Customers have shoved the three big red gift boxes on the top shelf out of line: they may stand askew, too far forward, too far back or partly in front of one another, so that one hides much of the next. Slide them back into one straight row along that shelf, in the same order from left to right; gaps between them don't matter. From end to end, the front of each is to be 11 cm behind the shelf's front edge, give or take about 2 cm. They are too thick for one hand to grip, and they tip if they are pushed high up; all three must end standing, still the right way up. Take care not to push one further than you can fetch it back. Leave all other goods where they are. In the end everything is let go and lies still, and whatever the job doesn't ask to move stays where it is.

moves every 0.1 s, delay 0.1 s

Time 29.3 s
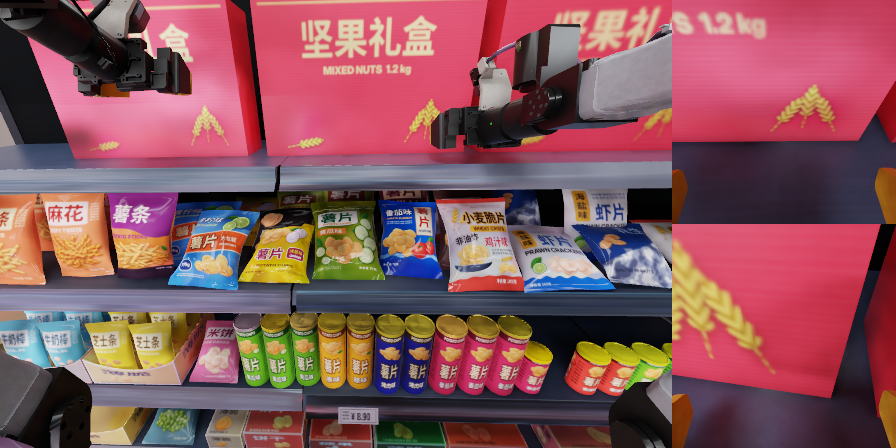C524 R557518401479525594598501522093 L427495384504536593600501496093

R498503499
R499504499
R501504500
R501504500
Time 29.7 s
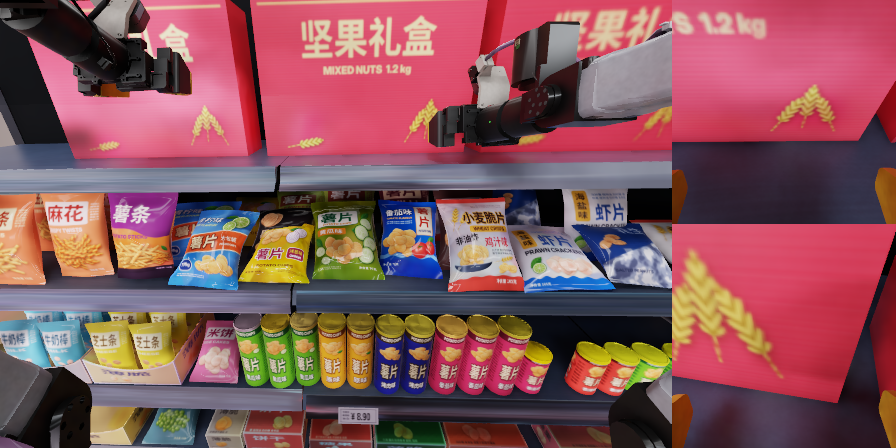C524 R556518401477525594597501523093 L427495384504536593600501496093

R501504500
R501503500
R501503499
R501503499
R502503500
R500503504
R499503509
R498502512
R497499514
R497496512
R498495511
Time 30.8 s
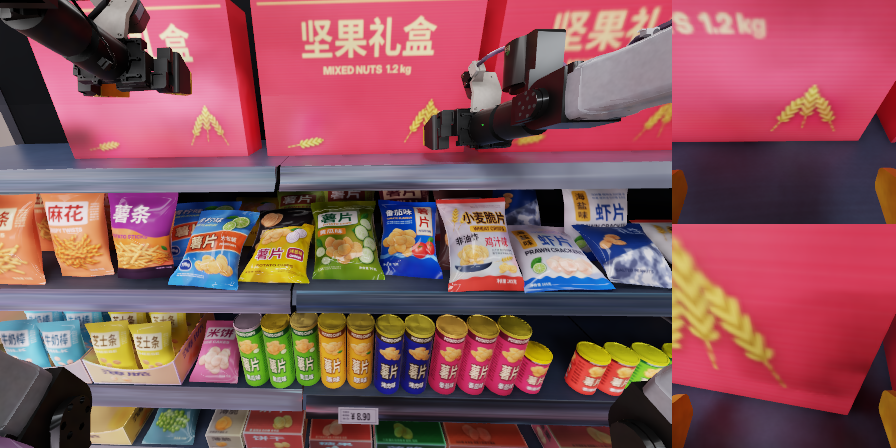C524 R554519404476526594597501524093 L427495384504536593600501496093

R500496509
R500497509
R500497510
R500498511
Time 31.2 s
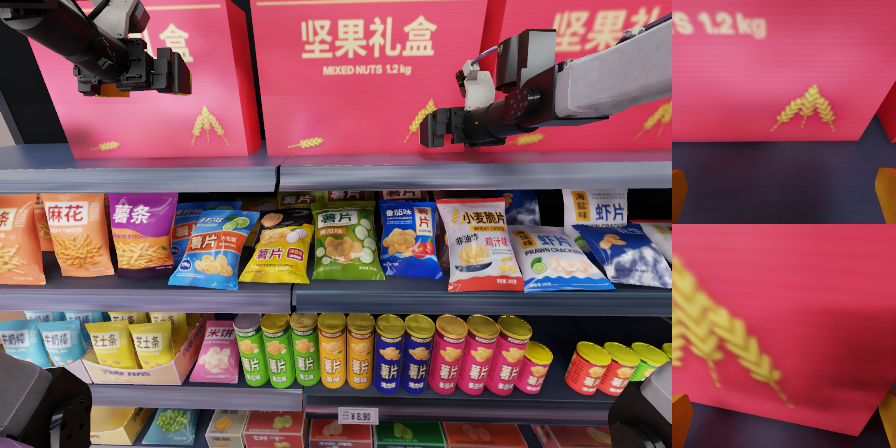C524 R553519407476526593597501525093 L427495384504536593600501496093

R501498509
R501498506
R501499504
R501499503
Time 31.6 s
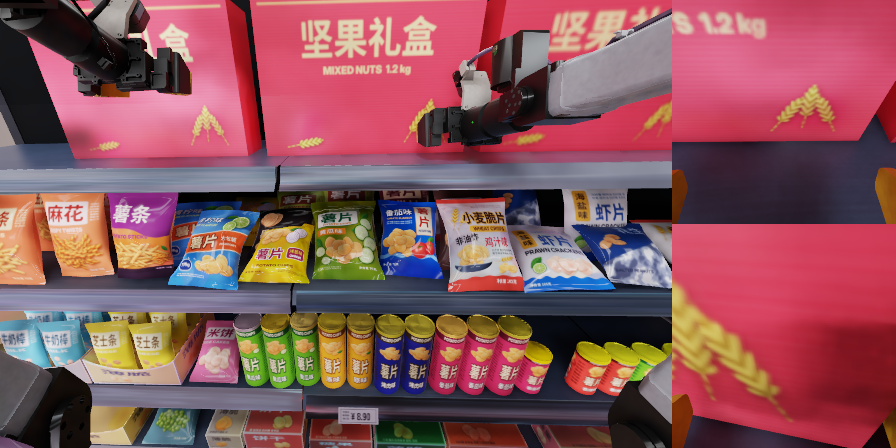C524 R553519409477526594597500524093 L427495384504536593600501496093

R501499503
R501499503
R501499503
R501499502
R501499502
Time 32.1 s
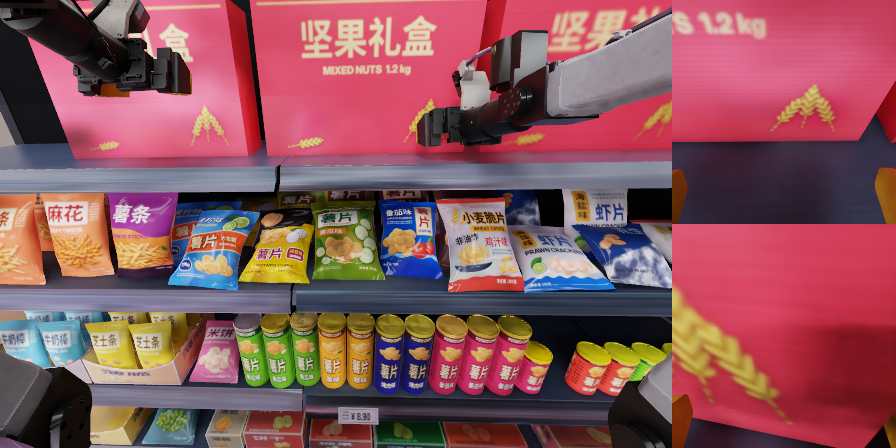C524 R553519409477526594597500523093 L427495384504536593600501496093

R501498501
R501498501
R501499501
R501498501
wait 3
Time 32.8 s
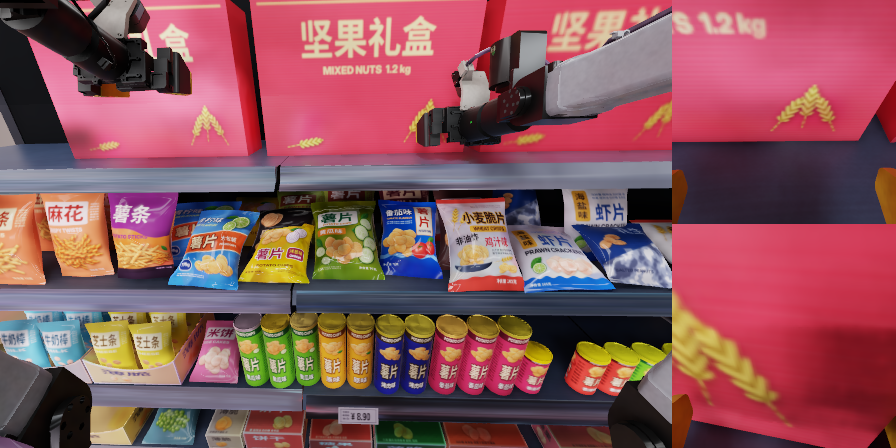C524 R552519409477526594597501523093 L427495384504536593600501496093

hold
R496499497501501500500
R491499495
R488499494501502500500
R486500492
R484500491501501500500
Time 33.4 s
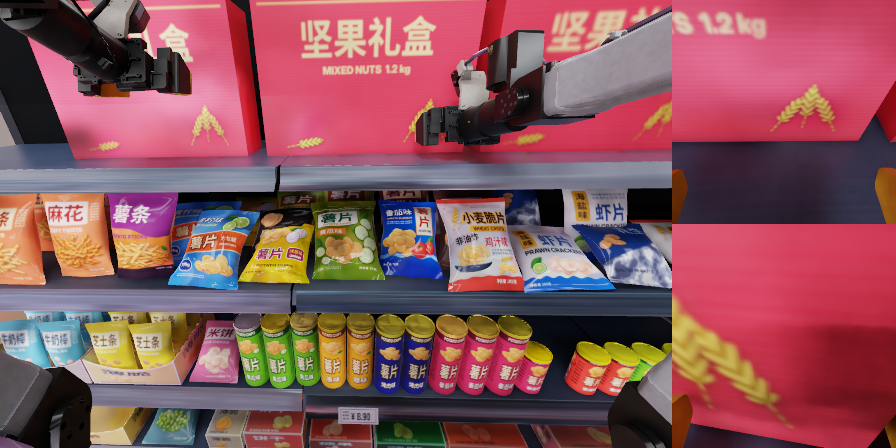C524 R552518410480526594598501521093 L427495384504536593600501496093

R483500490
R482500488500500500500
R482501487
R482501487
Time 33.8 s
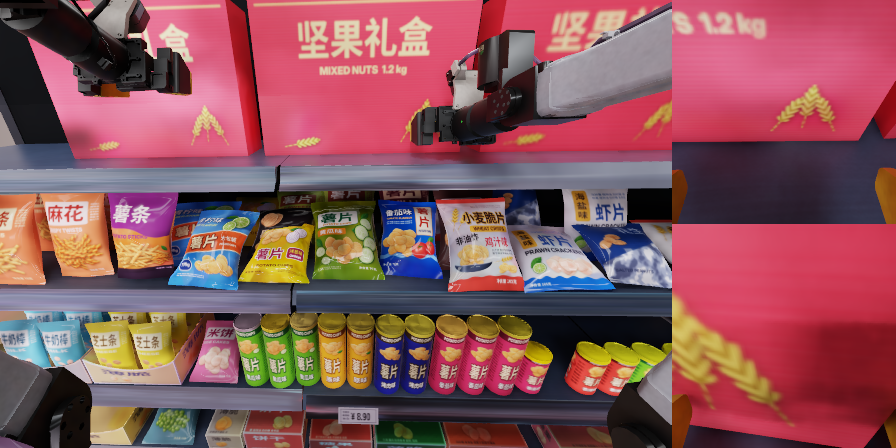C524 R550518410484526595599501517094 L427495384504536593600501496093

R484501487
R486501487500497500500
R487501487500496500500
R487501487500496500500
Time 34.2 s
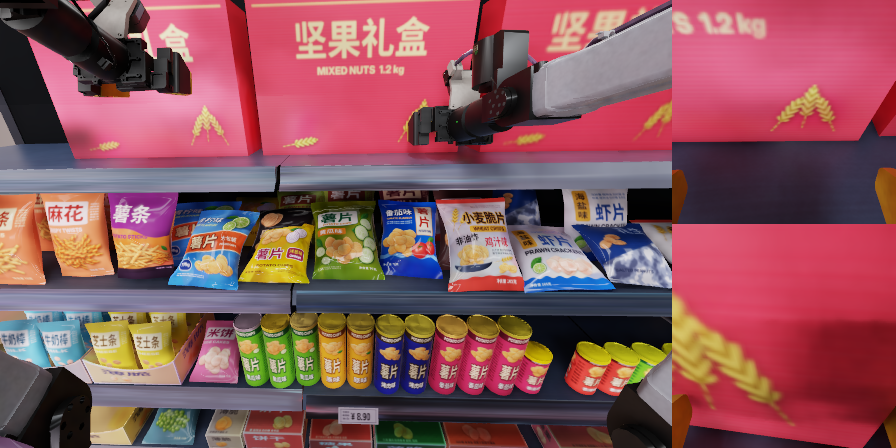C524 R549518410485525596599501515094 L427495384504536593600501496093

R487501487500496500500
R487501487500496500500
R488501488500496500500
R489501491499495499500
